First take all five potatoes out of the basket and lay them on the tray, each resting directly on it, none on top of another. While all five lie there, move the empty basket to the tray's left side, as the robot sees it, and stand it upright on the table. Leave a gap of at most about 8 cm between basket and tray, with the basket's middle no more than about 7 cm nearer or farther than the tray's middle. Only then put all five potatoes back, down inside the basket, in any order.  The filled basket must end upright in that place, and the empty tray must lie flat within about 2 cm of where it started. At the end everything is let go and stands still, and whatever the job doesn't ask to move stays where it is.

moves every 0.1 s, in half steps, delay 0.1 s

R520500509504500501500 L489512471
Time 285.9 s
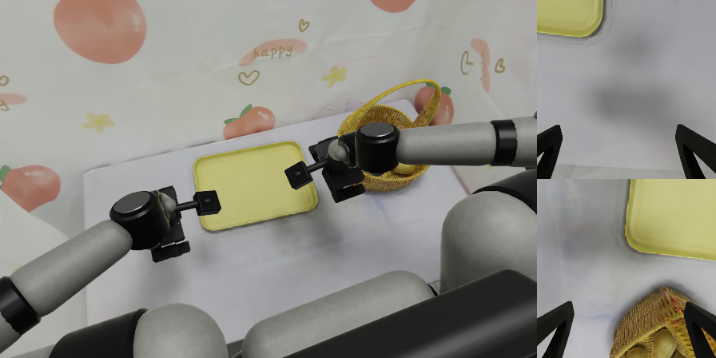C562 R534674337498600503464496593089e607586302 L449674307499600502532503405089e416586235

R537496517509498503500 L477522445
R554478497524500504500 L460540402498498499494
R552462471533500507500 L449546383498498499494
R556460466530500510500e524414388 L439548369497498501483e538436414
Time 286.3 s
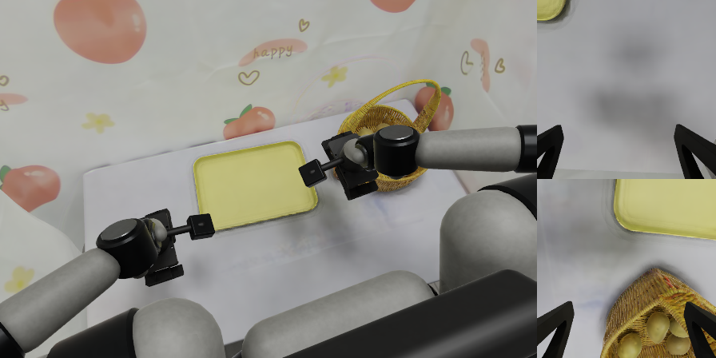C562 R542671335494598517464482592089e610580292 L444680291501600501532501405083e419581226

R568454504533504514500 L440548367497498501487e544442422
R590462546530508519485 L434536391501498504493
R609484557520510522485 L434528410504500508500
R630508570509514524480 L459528422
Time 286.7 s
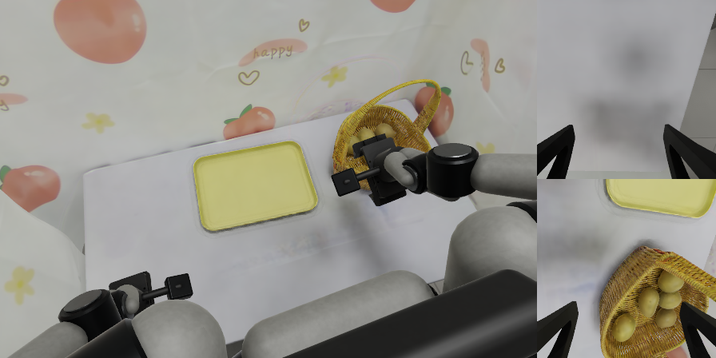C562 R560665342480591535472460587070e613568274 L434690265501600499533499406069e425572213

R626516577504512527489 L471524437
R599526574496512524493 L483508475
R571534565487512521500 L491502489
R514542558480512516500 L494500500
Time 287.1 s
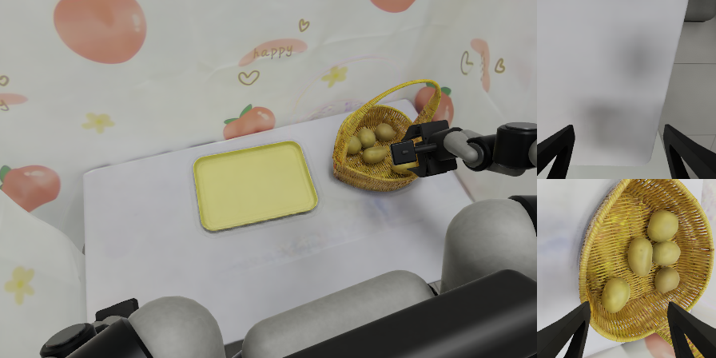C562 R580669356471589536486459590061e613568275 L432693260501600499533499406069e427570210

R479548550475512512500 L494500500
R455548544472512507500 L494500500
R455546544472512503500 L494500498
R483530537480508502500
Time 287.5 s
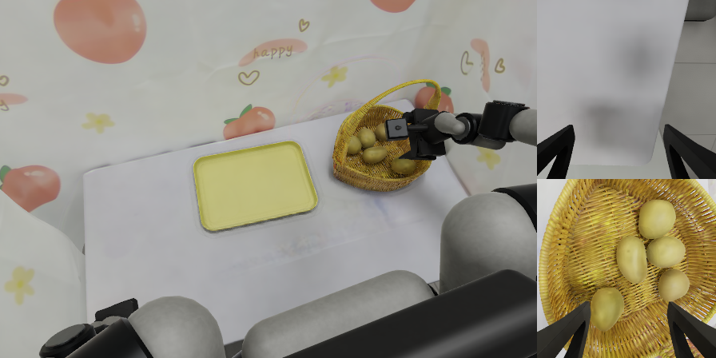C562 R576678366470593522497476597061e612575287 L432693260501600499533499406069e427570210

R507520530489504501500
R513512513
R505504504
R494500498
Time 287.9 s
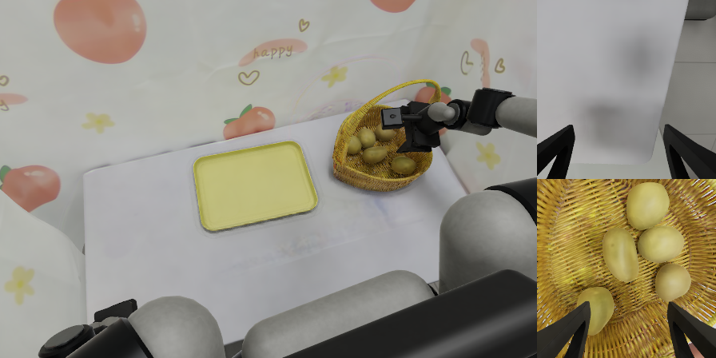C562 R579680370472594519500480598061e611579292 L432693260500600499533499406069e427570210

R492500497
R492500497
R492500497
R494500500
R494500500
R496500501
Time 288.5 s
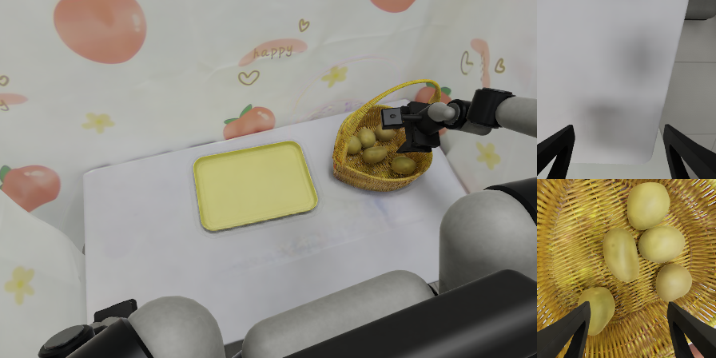C562 R579680370472594519500480598061e611579293 L432693260500600500533499406069e427570210

R496500499
R496500501
hold
hold
hold
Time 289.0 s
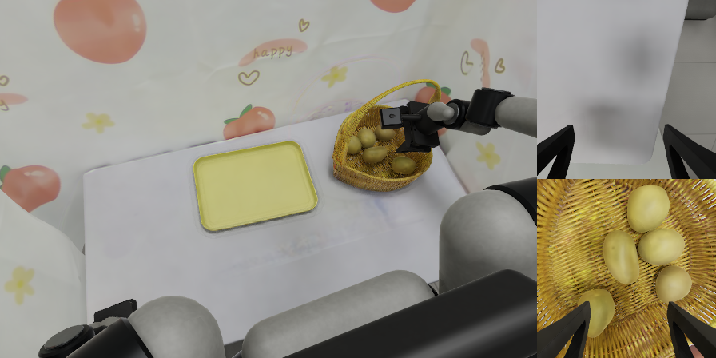C562 R578680370471594519499480598061e611579293 L432693260500600500533499406069e427570210

hold
R489526502497510501500
R477550507493520502500
R468566506486544504516
R472562507482562502516
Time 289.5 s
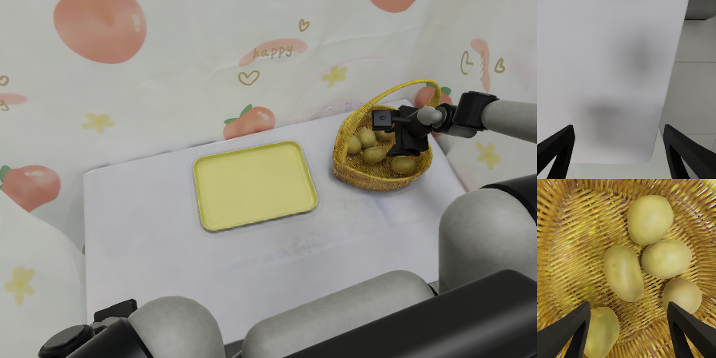C562 R572688370471594518515486598067e610584297 L432693260500600500533499406069e427570210

R481550506483560500513
R484542505485552501505
R495536502488536498500
R501532503492524497500
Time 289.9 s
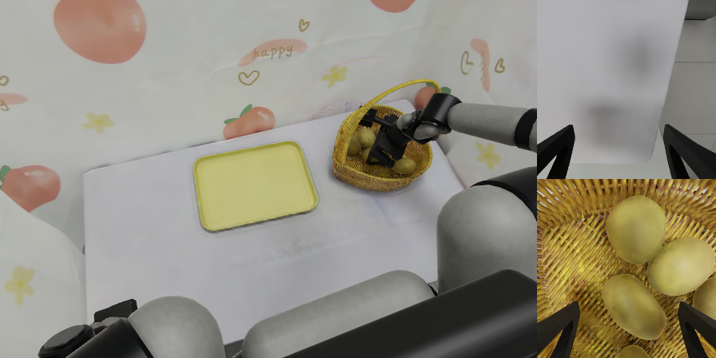C562 R568696371475595517549498587079e607591303 L432693260500600500533499406069e427570210

R505524504496516499500
R508522503499510497500
R504524501
R502524501
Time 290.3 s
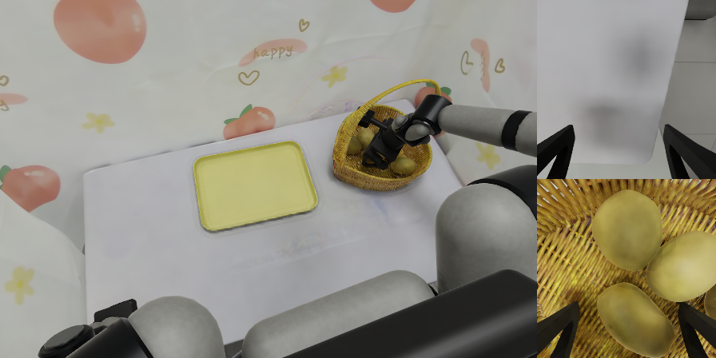C562 R567700372476596517555499583079e605594306 L432693260500600500533499406069e427570210

R505512504499502497460
R509504505501502498460
R509502503501502496464
R510502501501502496474
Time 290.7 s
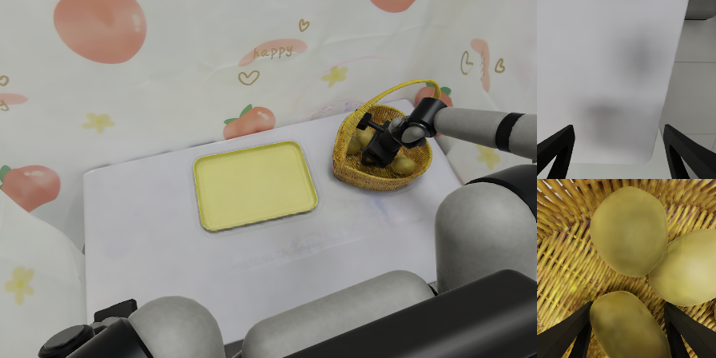C562 R567702372476596516556500583056e605596306 L432693260500600500533499406069e427570210

R508502501499502497474
R508502501499502497474
R508502501
R508502501
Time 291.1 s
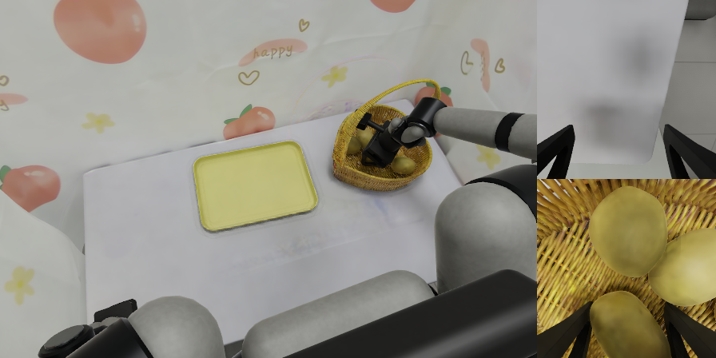C562 R567702372476596516556500583056e605595306 L432693260500600500533499406069e427570210

R508502501
R508502501
R506502500
R506502500
R508500501
R508500501
R510486497503500499490
R512470496
R517452489506500506490
R516440484509500510490
R526428469514502515490
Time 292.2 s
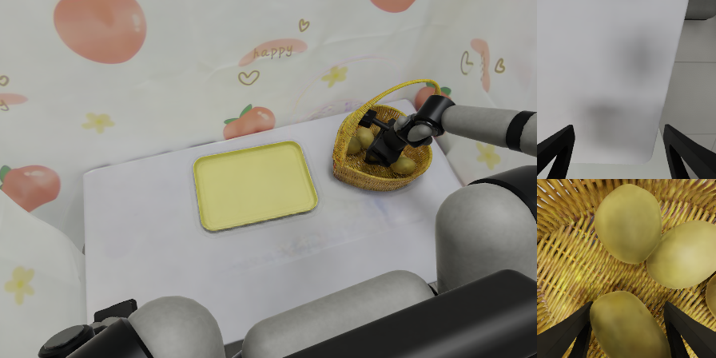C562 R569695370474595519557499582056e608589301 L432693260500600500533499406069e427570210

R528418457518502521490
R524416443520500522490
R516418434520500522490
R478436429518498517490
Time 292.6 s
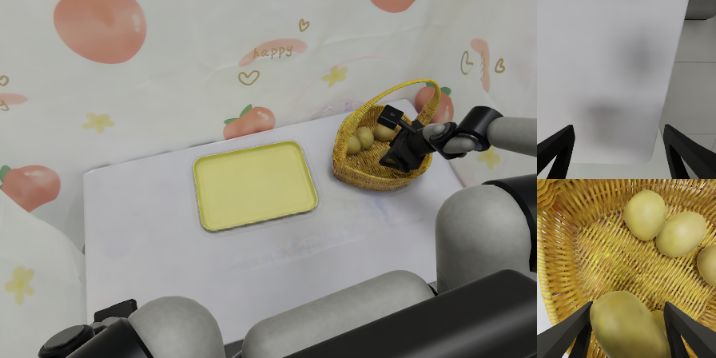C562 R572681358459586529556499583056e613577288 L432693260500600500533499406069e427570210

R454450431517498512490
R410470437513492506490
R382482443508488501490
R366496460504488495490
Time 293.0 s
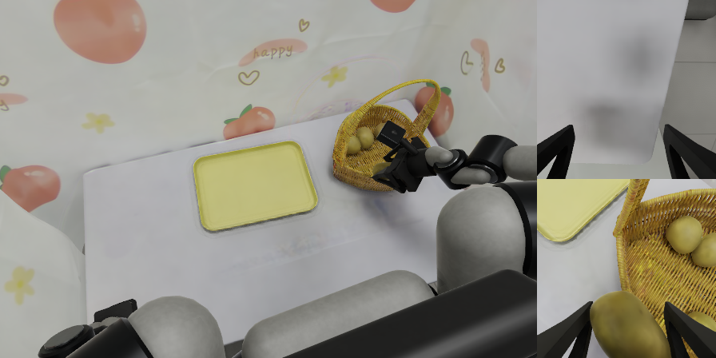C562 R555675344456582535553493584056e613575284 L432693260500600500533499406069e427570210

R348508473500486494490
R338518484496484494490
R335516500496482494490
R339524506494484492490
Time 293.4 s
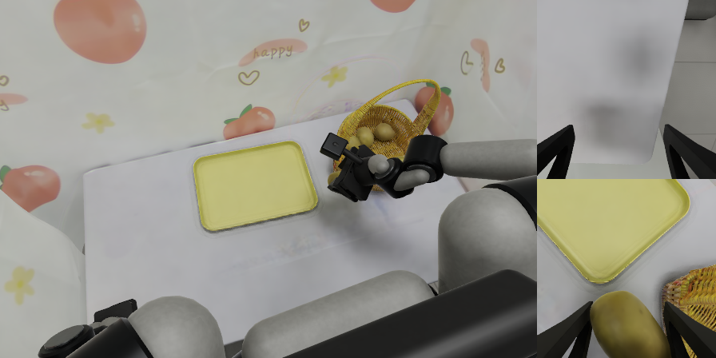C562 R525679343459586529545492589056e605588301 L432693260500600500533499406069e427570210

R347530513493486489490
R345530519491484490490e381584599
R344530522490484492490e366570583
R347528532493484491490
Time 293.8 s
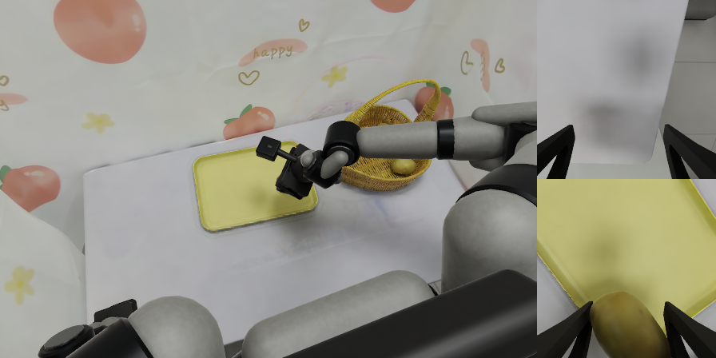C562 R498688348466592519537494593056e583605318 L432693260500600500533499406069e427570210

R344524535493484491490
R357530527490484492490
R370530527492486493490
R402528521494490494490
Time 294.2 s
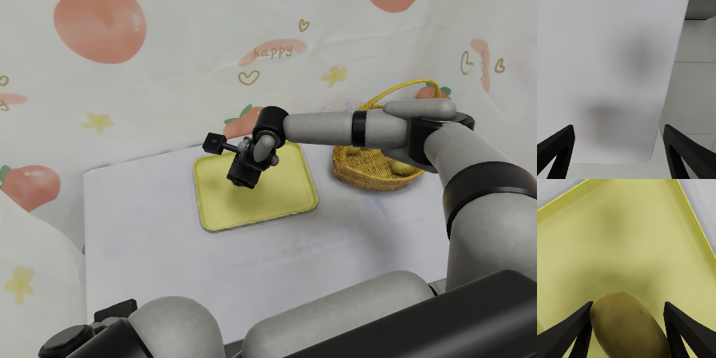C562 R476695355471595511529498596056e560612325 L432693260500600500533499406069e427570210

R423522516497492497490
R446520509499494497490
R463520508498496499490
R475518504
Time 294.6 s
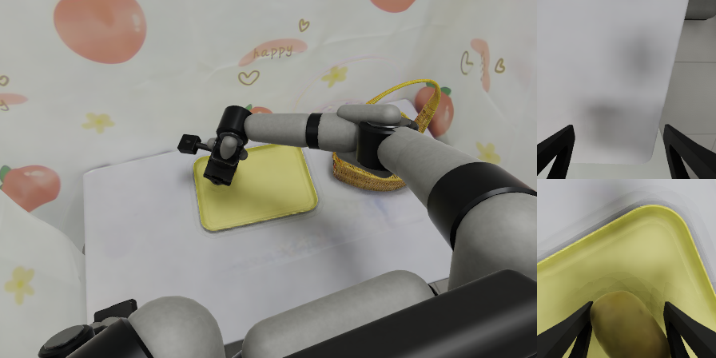C562 R466701358475596508526499597056e544614324 L432693260500600500533499406069e427570210

R485516501
R490508499501498503516
R492500499501498503516
R494496500502498501514
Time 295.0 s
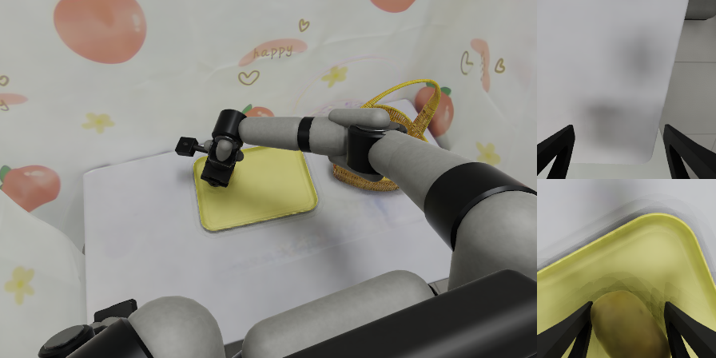C562 R465703358474596508526499597068e541615323 L432693260500600500533499406069e427570210

R494496500
R496498501
hold
hold
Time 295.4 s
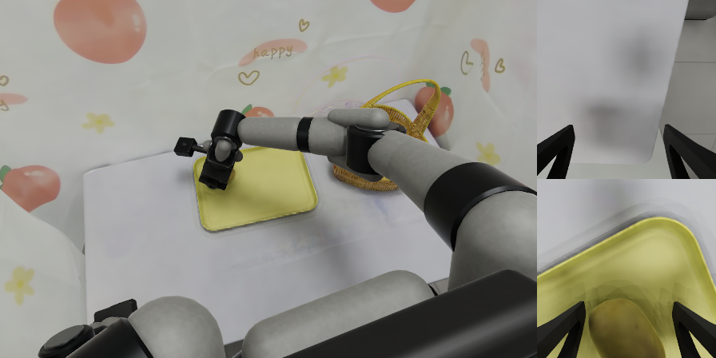C562 R464703358474596508525499597070e541615323 L432693260500600500533499406069e427570210

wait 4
R505486498
R514472496
R529460495500502500500
R551462501503506497500
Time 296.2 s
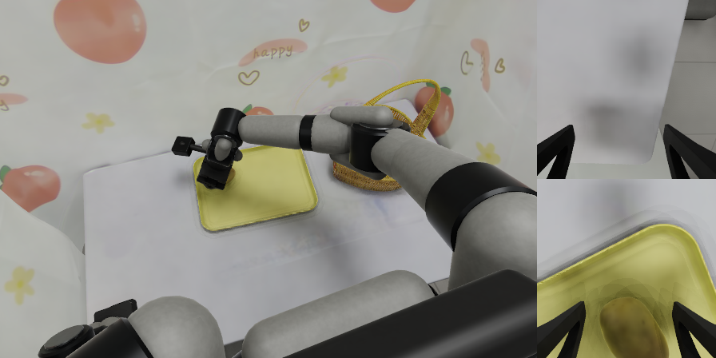C562 R466697356472596508525499597070e547613325 L432693260500600500533499406069e427570210

R571464497504508495500
R580460494504508495500
R607450490506510496500
R629444487506512494500
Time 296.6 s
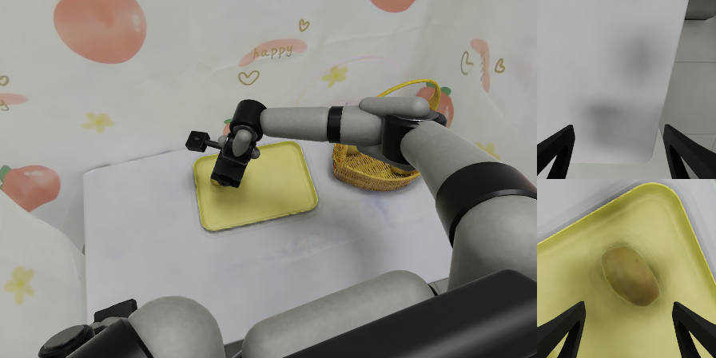C562 R478689354473596512529497596070e560608325 L432693260500600500533499406069e427570210

R644448486507514492500
R648454481507516492500
R644460474504514493500
R641446485508514494500
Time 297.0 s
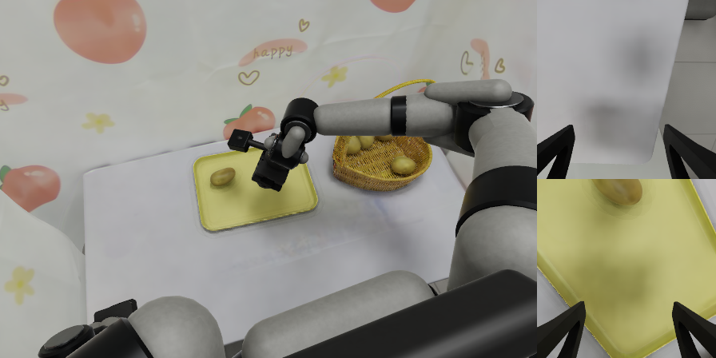C562 R506682346479597515536493593070e582595319 L432693260500600500533499406069e427570210

R634446485507516498500
R645468465500516494500
R648480464496516494496e578428404
R642476469498514495500e569430393
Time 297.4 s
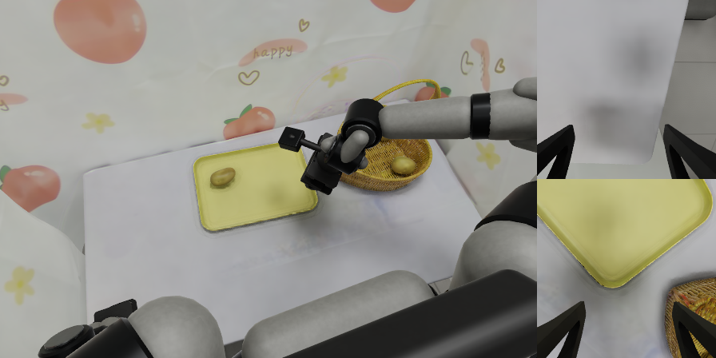C562 R533674341483597518544492589069e599579304 L432693260500600500533499406069e427570210

R641476483499514496494
R642484486498514495500
R643500496492516493500
R632504510488516492500
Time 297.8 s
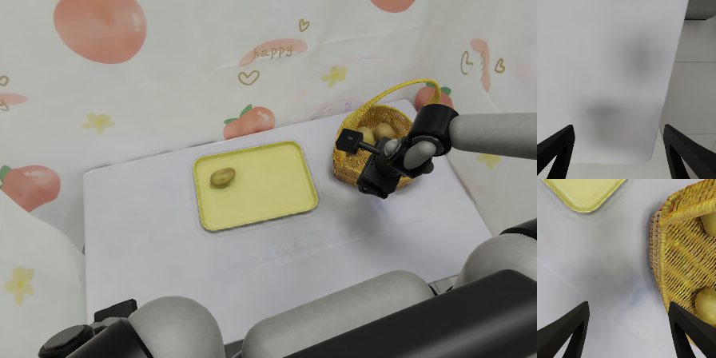C562 R561672337488598515552493585063e608570288 L432693260500600500533499406069e427570210

R610512538487514489500
R591520550487512487500
R557528573487510483500
R524542578481508481500
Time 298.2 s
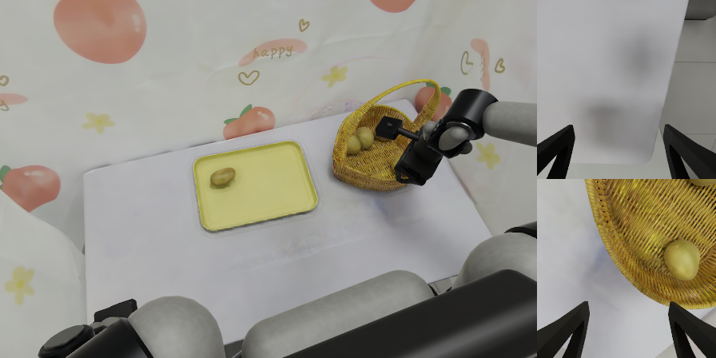C562 R581675348498600508559495581063e608571289 L432693260500600500533499406069e427570210

R505540578484506484500
R502534566486504487500
R521520537489502490500
R531504519496500494500
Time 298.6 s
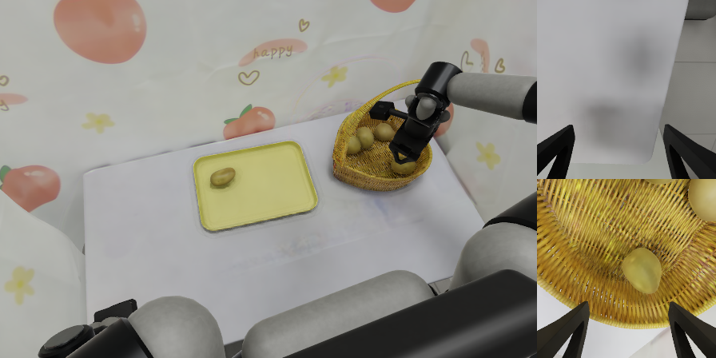C562 R583681363508600499561496579063e601578303 L432693260500600500533499406069e427570210

R523500501
R516498501
R507500498
R507500498
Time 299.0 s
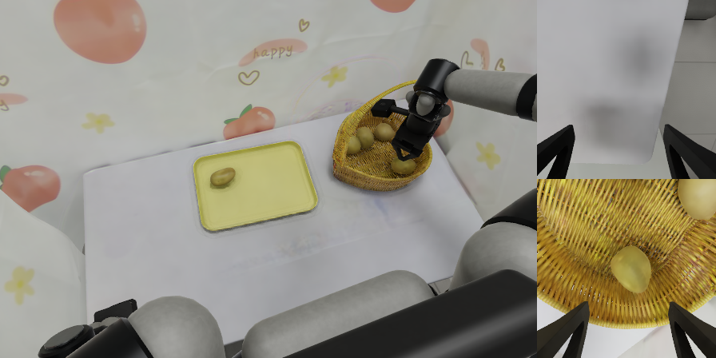C562 R585681363509600498561496579063e600578304 L432693260500600500533499406069e427570210

R507500498
R507500498
R507500498
R505500498
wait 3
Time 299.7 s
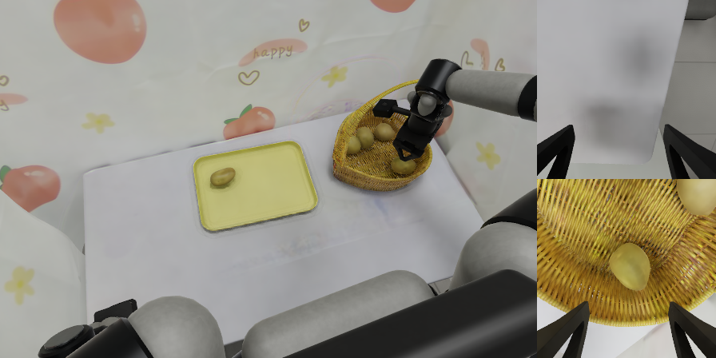C562 R585681364509600499561495579063e601580304 L432693260500600500533499406069e427570210

hold
R502528501505500504500
R505558504511500506500
R510576497502500505500
R508576494497498503500
R501554503495496502500
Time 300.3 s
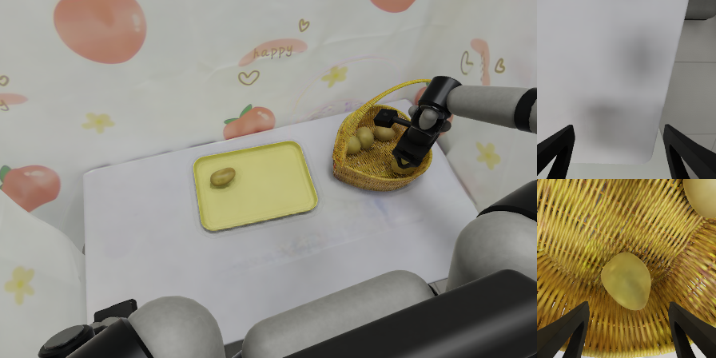C562 R590695363507600501561495579063e601584306 L432693260500600500533499406069e427570210

R486538504492494504500
R487526506495496502500
R491520507
R489520502
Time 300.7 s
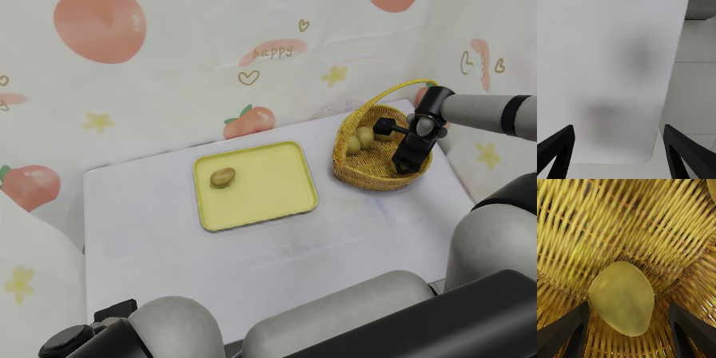C562 R589700363506600497560498580063e600588308 L432693260500600500533499406069e427570210

R490520503
R491512507501498503466
R491504507501498503466
R491500507502498501480
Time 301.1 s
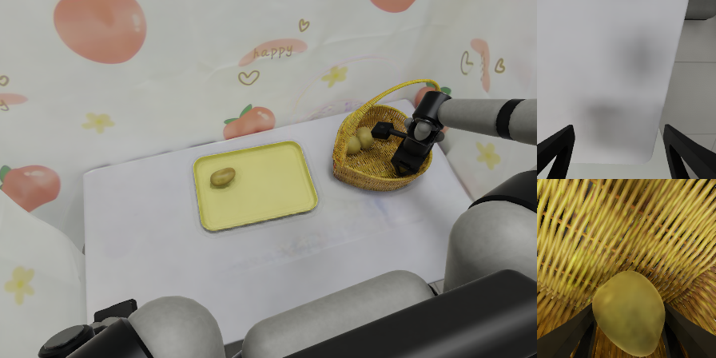C562 R589702362505600497560499580049e599589309 L432693260500600500533499406069e427570210

R491498507502498501481
R491498507500498500481
R491498507500500500481
R492498506
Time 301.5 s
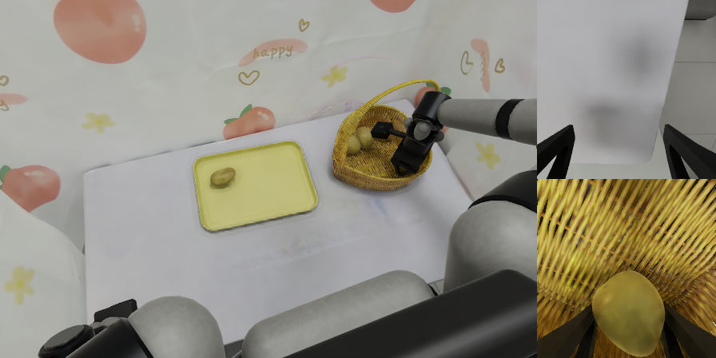C562 R588702363505600498559499581049e599590309 L432693260500600500533499406069e427570210

R497500501
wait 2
R500486500501500503490
R500472500
R497456501506498506490
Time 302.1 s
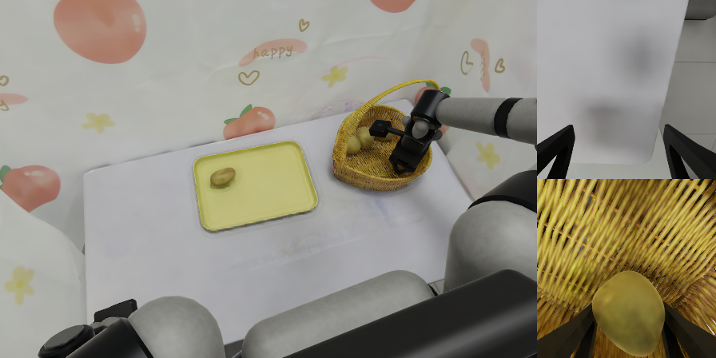C562 R587699364504600499559498581049e600587307 L432693260500600500533499406069e427570210

R497446501512498508490
R499444496517498512490
R497442497520498515490
R489432490525496519490
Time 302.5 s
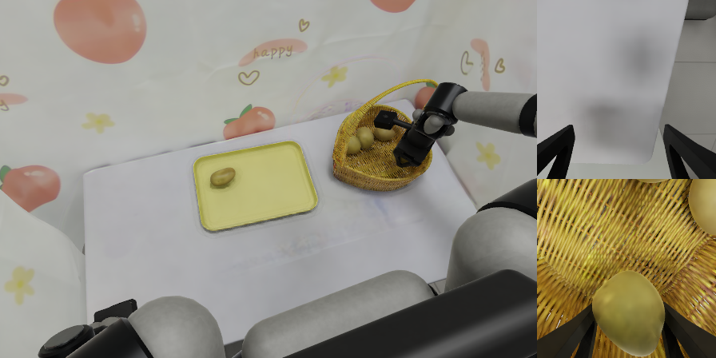C562 R586690364496600508557496582049e604580300 L432693260500600500533499406069e427570210

R482426485531496521490
R466436463531494519490
R457448447533494516490
R427472424524490510490
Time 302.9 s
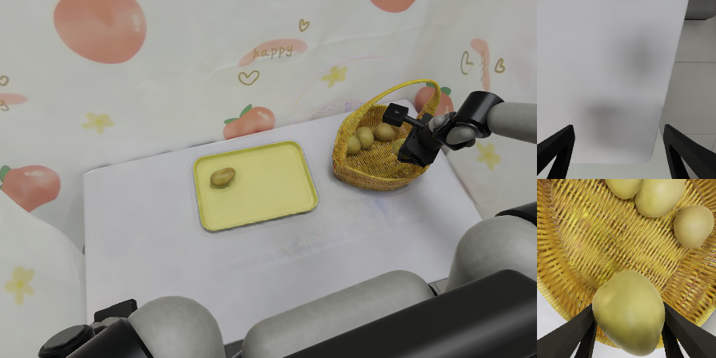C562 R578678357482594529554485583049e610573288 L432693260500600500533499406069e427570210

R407484419520488505490
R384496437513486498490
R369506451506486494490
R357518472497486490490
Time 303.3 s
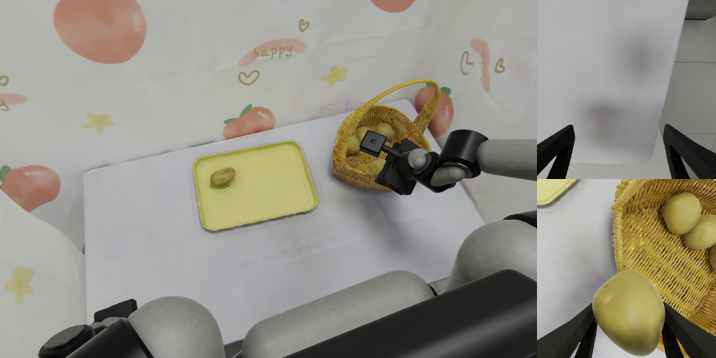C562 R559677345481591537547475584049e609574288 L432693260500600500533499406069e427570210

R348524481489484490490
R349528503487484487490
R358532514484484484490
R362530531485484482490
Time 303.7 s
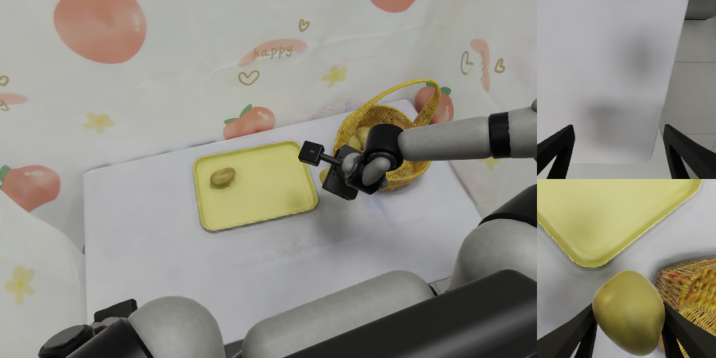C562 R531684343487596525538482591049e592582309 L432693260500600500533499406069e427570210

R355518547487482483490e337518581
R353528551481484487490e341536562
R372540540476484483490
R386540541481486487490
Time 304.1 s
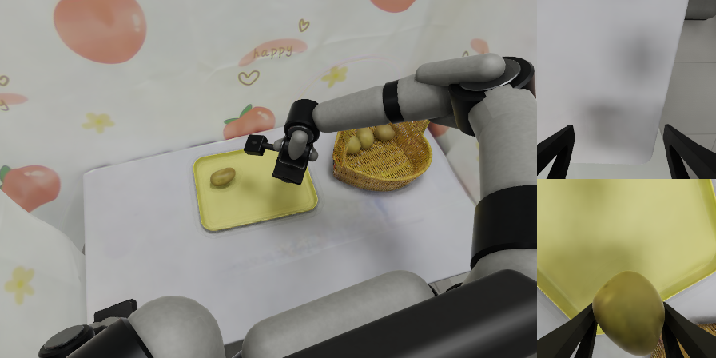C562 R506689356498599513528489595049e563588322 L432693260500600500533499406069e427570210

R400540531482488490490
R426540519484490490490
R442534516489492494490
R459528507492494497490
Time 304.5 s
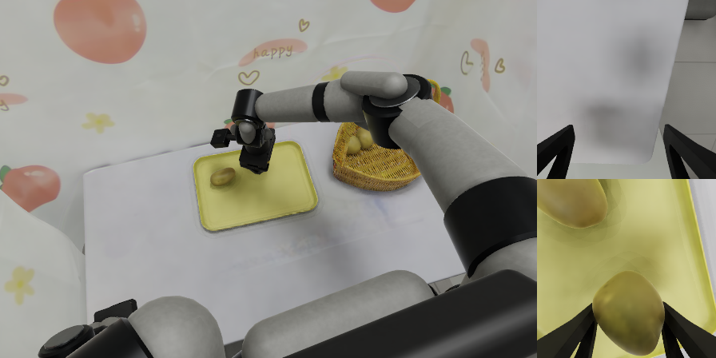C562 R491697363504600503521496598049e541596323 L432693260500600500533499406069e427570210

R471528505494496498490
R483524500
R489522496
R493512496498498499516
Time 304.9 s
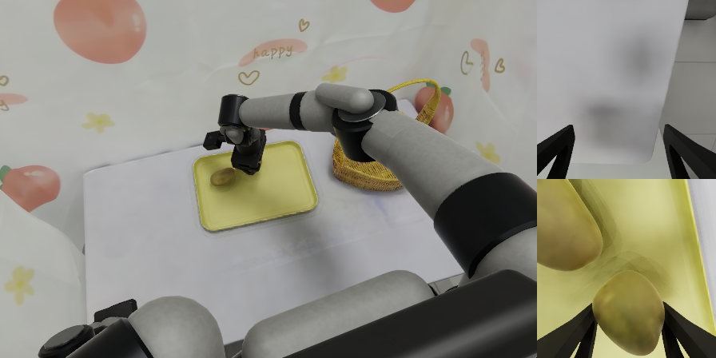C562 R488701363506600501520498598049e533600322 L432693260500600500533499406069e427570210

R498504499500500500516
R498500499500500500514
hold
hold
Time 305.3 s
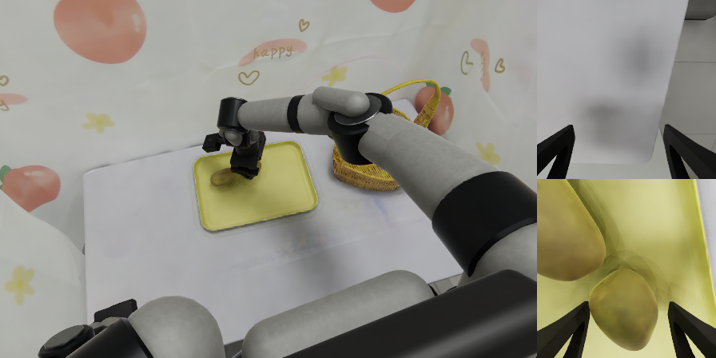C562 R488702364506600500520498598063e532601321 L432693260500600500533499406069e427570210

R496500499
hold
hold
hold
hold
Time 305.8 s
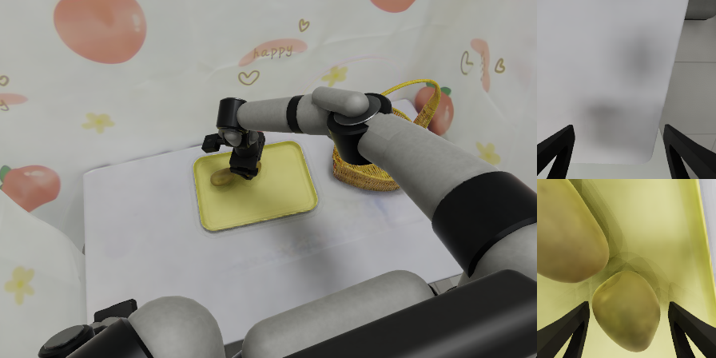C562 R488702363506600500520499598063e533599322 L432693260500600500533499406069e427570210

hold
R503484499502498501500
R505470498502496501500
R521454495506490500500
R545450499510488497500
R571450491513484494500
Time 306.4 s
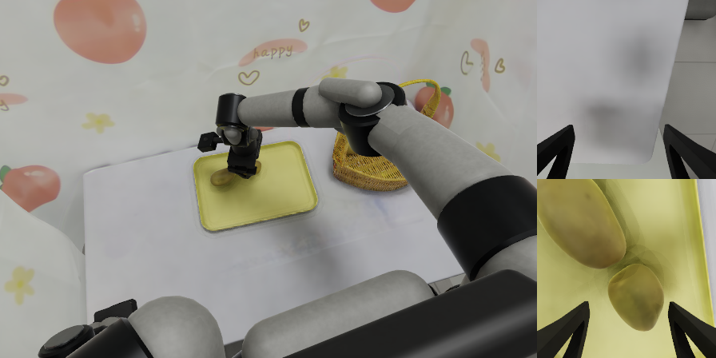C562 R488695361504600503513497599063e539593322 L432693260500600500533499406069e427570210

R580448488516480495500
R603442478518472496500
R619436473522468497500
R631436469525466496500
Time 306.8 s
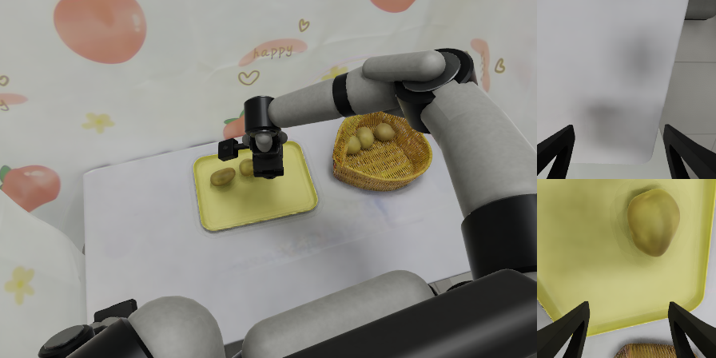C562 R507684354506599515492485599063e556579320 L432693260500600500533499406069e427570210

R629438468527462496500
R629444462523460495500e615422425
R630448460523462495500e613434410
R631462463519464494508
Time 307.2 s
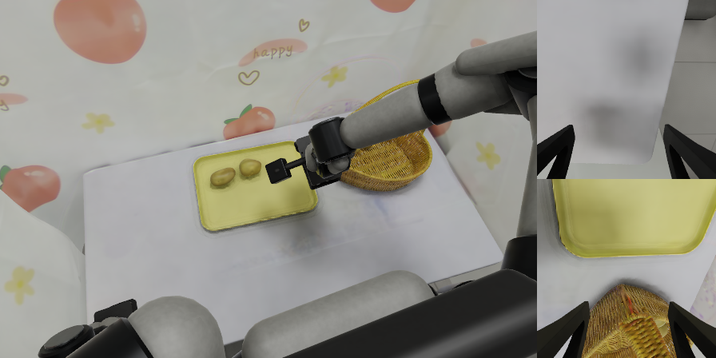C562 R536674345502594535458469586064e580562304 L432693260500600500533499406069e427570210

R634472466517464493508
R621476493517466493508e614492383
R618486509515468493505e639536372
R608506529509478493500
